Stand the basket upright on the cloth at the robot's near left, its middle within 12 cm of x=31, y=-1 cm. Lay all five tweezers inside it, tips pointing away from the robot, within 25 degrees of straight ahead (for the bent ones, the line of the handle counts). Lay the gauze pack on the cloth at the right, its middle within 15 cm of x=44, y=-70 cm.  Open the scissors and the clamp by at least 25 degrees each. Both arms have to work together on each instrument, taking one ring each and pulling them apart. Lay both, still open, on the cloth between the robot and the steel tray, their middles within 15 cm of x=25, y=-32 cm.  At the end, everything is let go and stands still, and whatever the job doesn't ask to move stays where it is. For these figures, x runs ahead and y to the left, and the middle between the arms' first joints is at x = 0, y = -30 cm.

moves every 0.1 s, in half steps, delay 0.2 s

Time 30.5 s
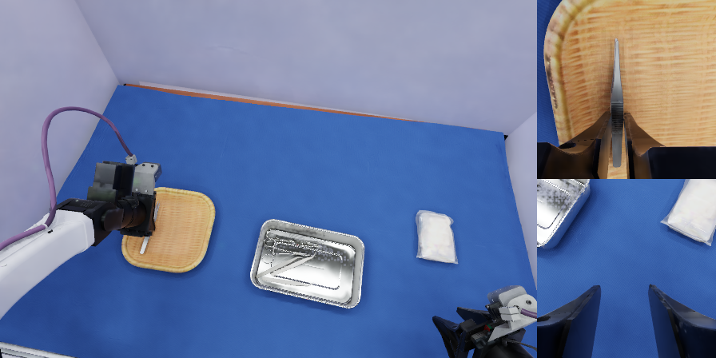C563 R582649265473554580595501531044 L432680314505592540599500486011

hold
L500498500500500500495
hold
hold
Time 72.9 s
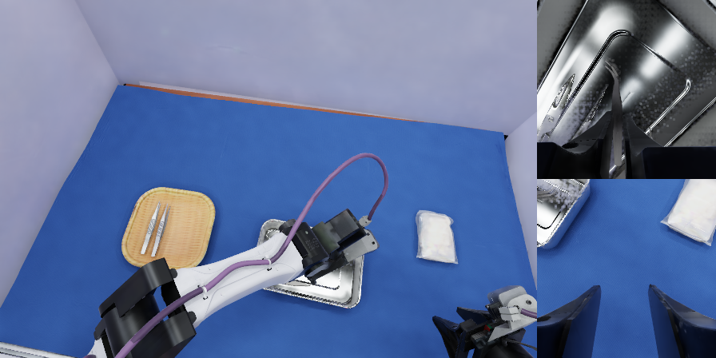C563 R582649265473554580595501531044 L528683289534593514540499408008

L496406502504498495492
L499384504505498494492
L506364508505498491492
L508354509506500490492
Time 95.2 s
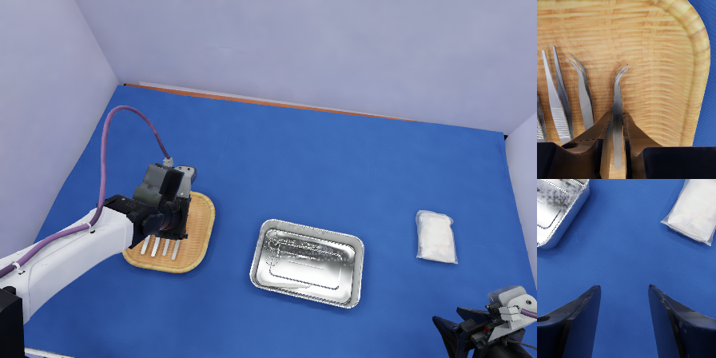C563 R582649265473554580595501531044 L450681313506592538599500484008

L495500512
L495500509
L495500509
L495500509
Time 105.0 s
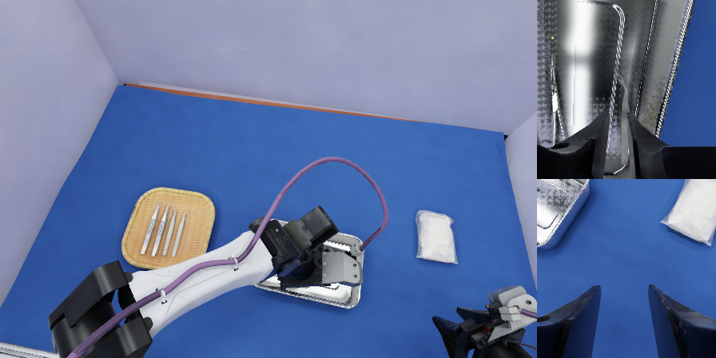C563 R582649265473554580595501531044 L518678279542590488492490401016

L494522492498502506500
L498508496
hold
hold
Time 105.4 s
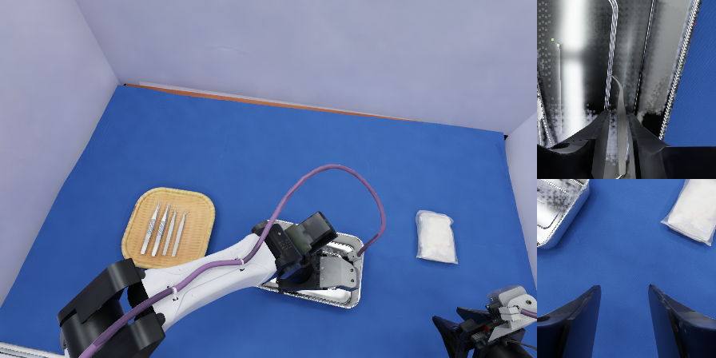C563 R582649265473554580595501531044 L517682278539591486491489401016

L500484500
L500472500
L498470499
L498468496
L501470498
L502470501
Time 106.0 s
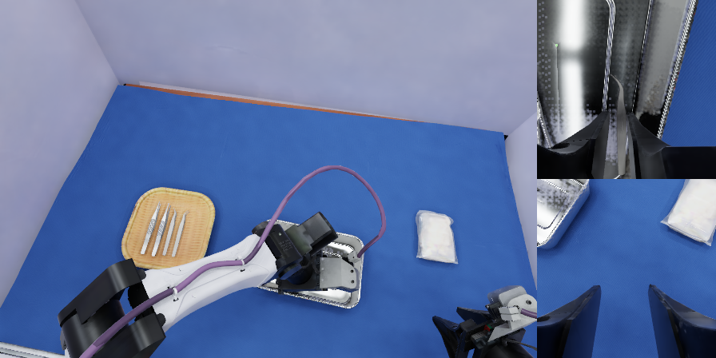C563 R582649265473554580595501531044 L516682277538591486491488401016

L502474501
L502480501
L502484501
L502490501
L502494501
L503498500
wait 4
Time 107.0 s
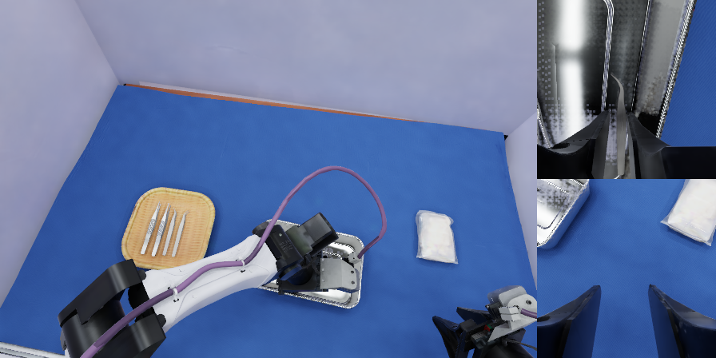C563 R582649265473554580595501531044 L517682277539591486491489401016

hold
hold
L499494502
L499494507
L500494513
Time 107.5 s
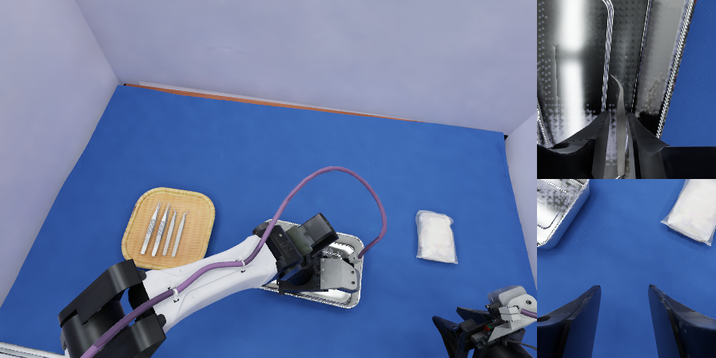C563 R582649265473554580595501531044 L517682277539591486491489401016

L500494518
L500494524
L502494523
L503494521
L503478518
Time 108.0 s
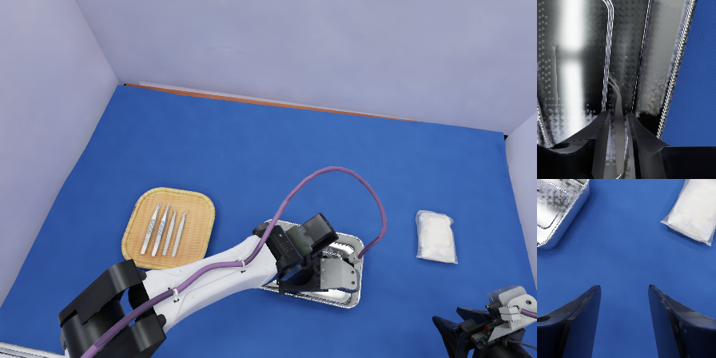C563 R582649265473554580595501531044 L517682277539591486491489401016

L501464517
L501450517
L501440517
L500448516
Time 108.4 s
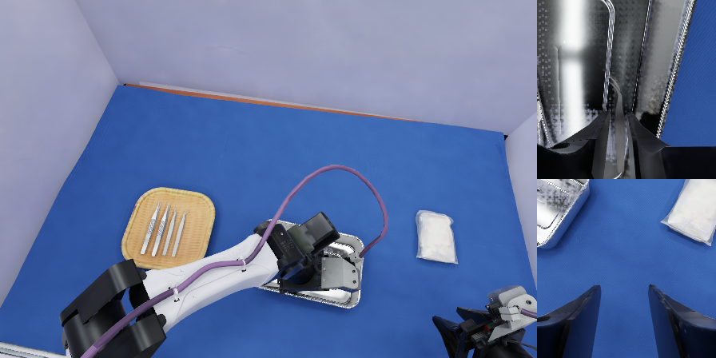C563 R582649265473554580595501531044 L518680278538591486491488401016

L498458514
L497466513
L498468514
L501468517
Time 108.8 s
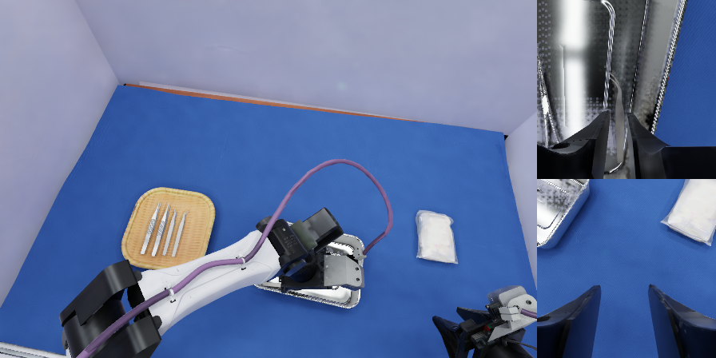C563 R582649265473554580595501531044 L517678278537592485491487401016

L501468517
L504470517
L501476514
L502482507
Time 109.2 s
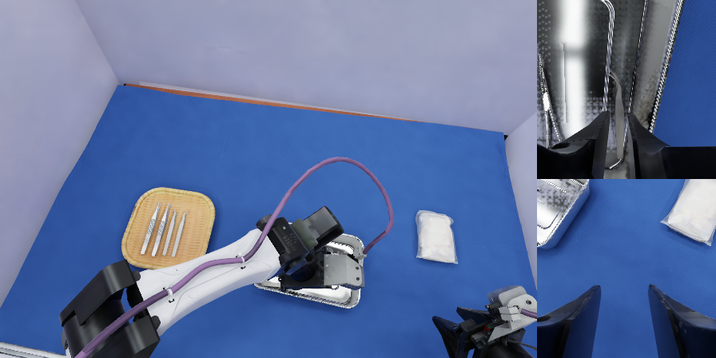C563 R582649265473554580595501531044 L517676279538592486491488401016

L502486501
L503492500
L504496498
hold
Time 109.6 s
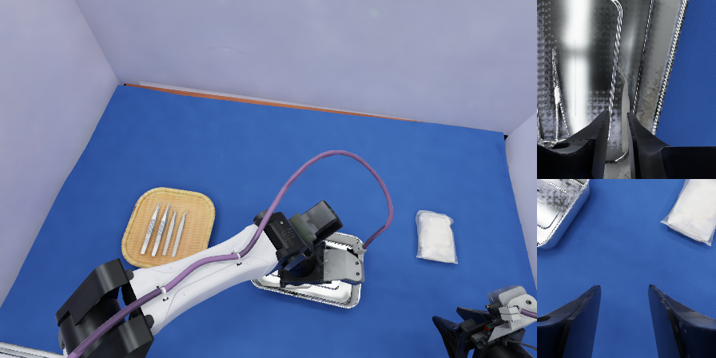C563 R582649265473554580595501531044 L517674280539591486491489401016

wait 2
L502506491498502499500
L502510486
L503512481
L501516480
L500516479
L500522479
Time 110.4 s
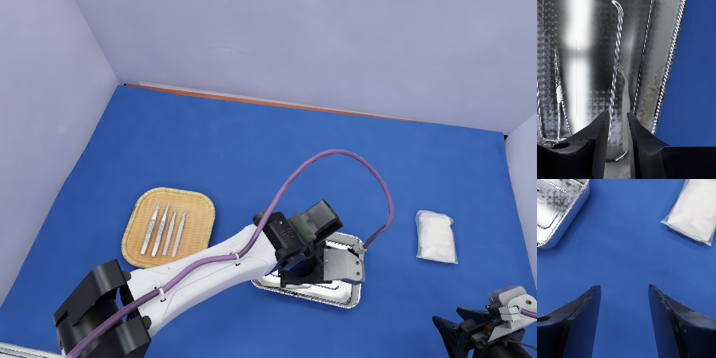C563 R582649265473554580595501531044 L517674280539591487491490401016

L500526482
L500528484
L499526486
L499522486
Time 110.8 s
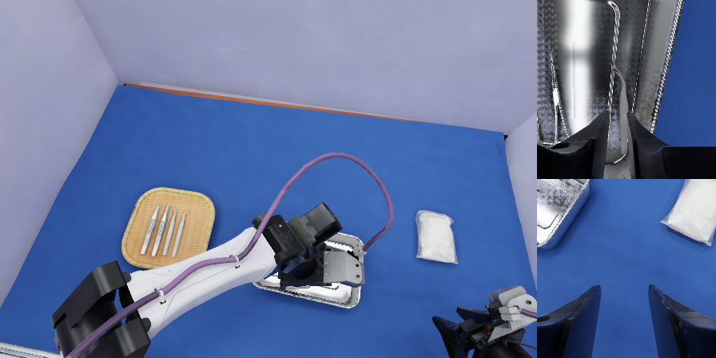C563 R582649265473554580595501531044 L517675279539591487490490401016

L497522485
L496522483
L496520483
L497520485
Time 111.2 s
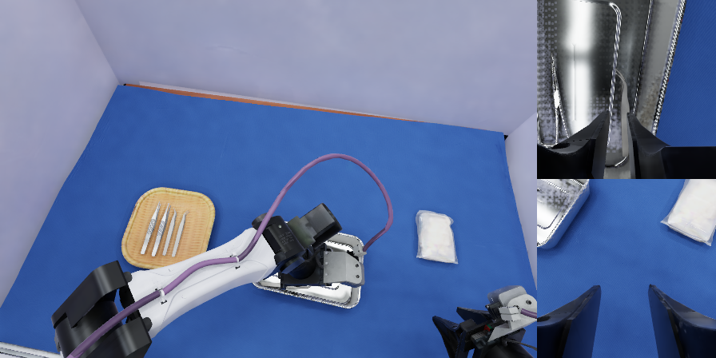C563 R582649265473554580595501531044 L518675279540591487490490401016

L497516485
L501510490
L501506496
hold
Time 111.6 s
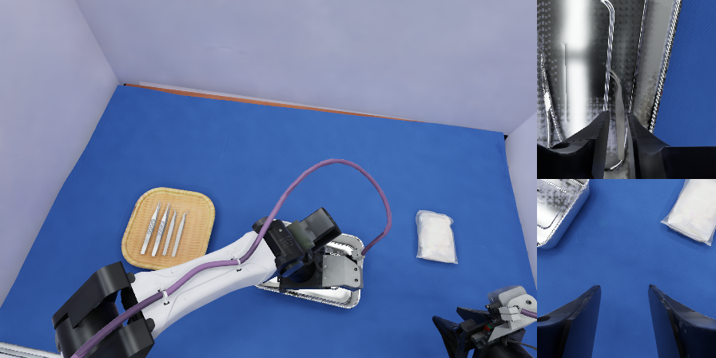C563 R582649265473554580595501531044 L517677277539591486490489401016

hold
hold
hold
L498510499
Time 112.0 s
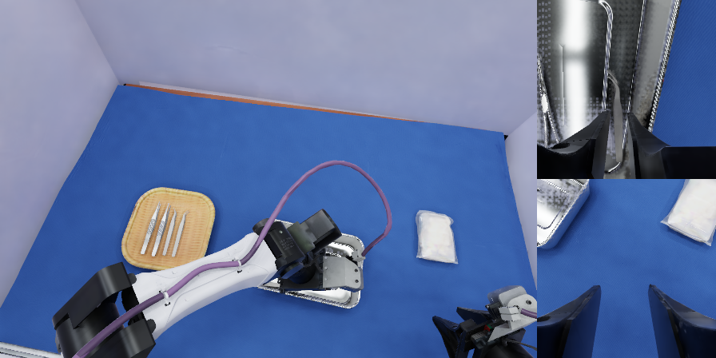C563 R582649265473554580595501531044 L518677277539591486490489401016

L497516500
L497518500
L498520499
L500522500
L500526500
L497530500
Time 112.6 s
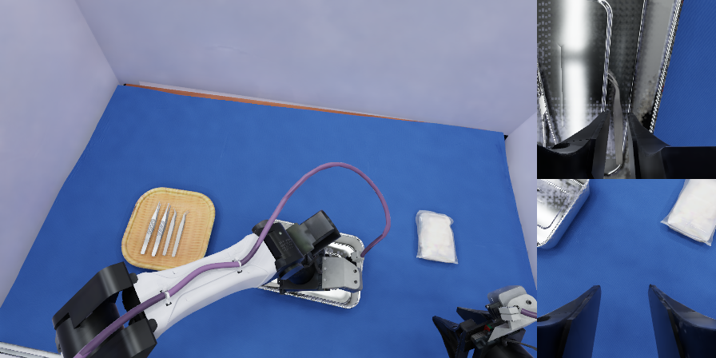C563 R582649265473554580595501531044 L518679277540591487490490401016

L497528500
L496524499
L496522499
L496522499496500505500
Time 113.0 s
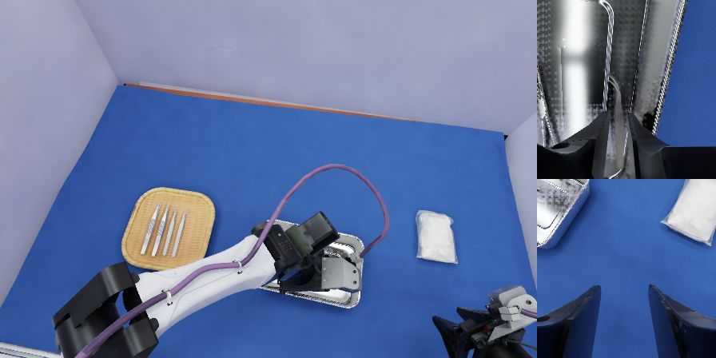C563 R582649265473554580595501531044 L518679278541590487490490401016

L494522498496500505500
L496522499496500505500
L496520499
L496514499
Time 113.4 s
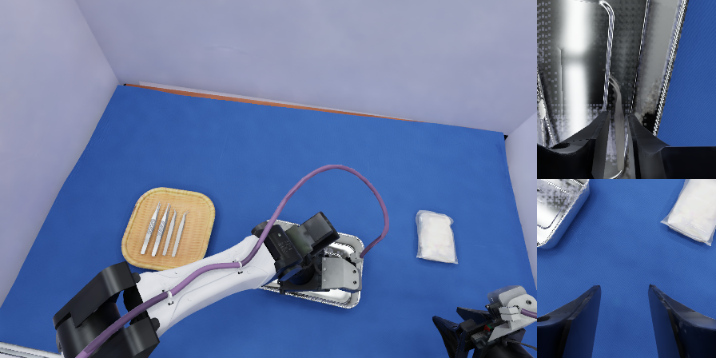C563 R582649265473554580595501531044 L518681277540591486490489401016

L499506502
hold
hold
L499500502
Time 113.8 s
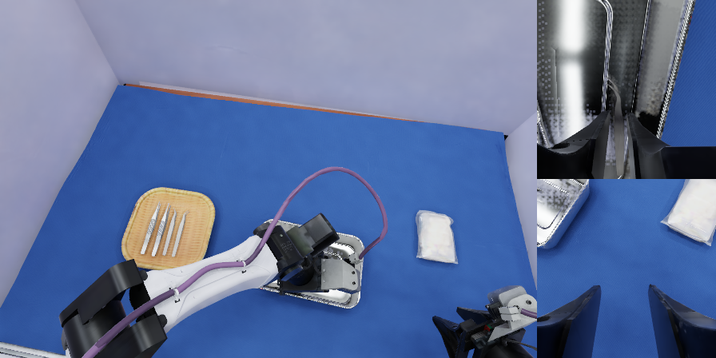C563 R582649265473554580595501531044 L517682277539591486490489401016

L500498500
L500498500499500502484
L500498500499500502484
L500498500500500500490
L500498500500500500492
L500498500500500500492
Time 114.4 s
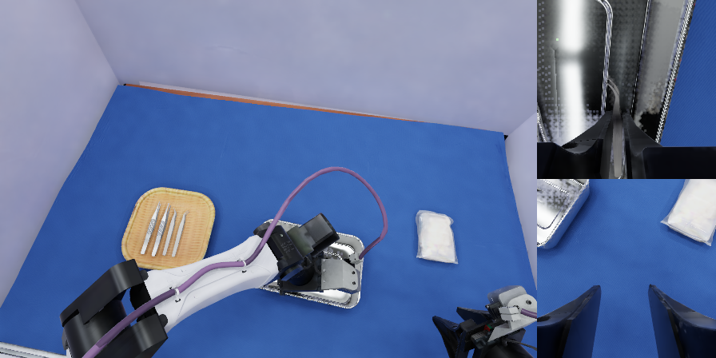C563 R582649265473554580595501531044 L517682277539591485490488401008

L500498500500500500492
L504484498
L511470496
L513444498
L514424499
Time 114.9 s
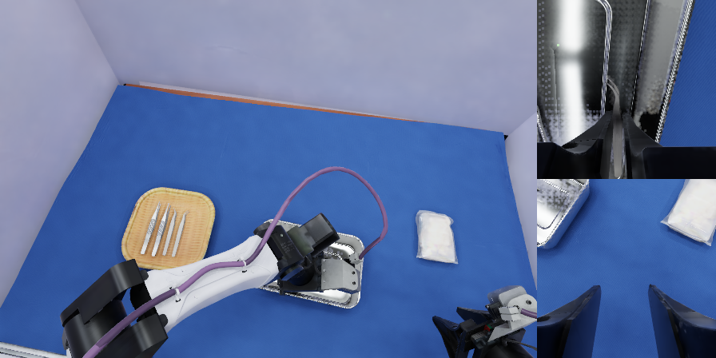C563 R582649265473554580595501531044 L517682277538591485490488401008

L508402497
L501386493
L484380500502492501492
L468380507503482500492
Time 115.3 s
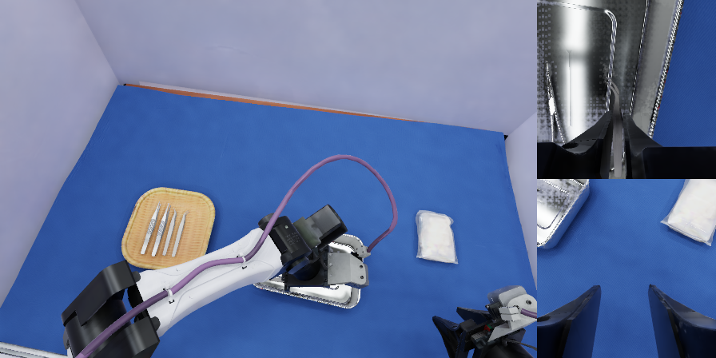C563 R582649265473554580595501531044 L520673278538591485491488401008

L442406519504468501492
L423426534507454501492
L412452551510444501492
L405476558510440503492
